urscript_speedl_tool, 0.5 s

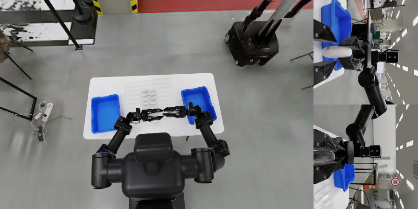R 55 1123 381, -100 5 -1, -1 0 100, 22. L 40 1156 380, 99 4 12, 12 1 -99, 36. Camera 1328, 0 93 37, 100 0 0

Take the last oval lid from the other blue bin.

speedl(in_tool([0.001, 0.001, 0.001, 0.00, 0.00, 0.00]), a=5) # right
rq_move(222) # right
speedl(in_tool([0.002, 0.000, -0.001, 0.00, -0.01, 0.00]), a=5) # left
rq_move(255) # left
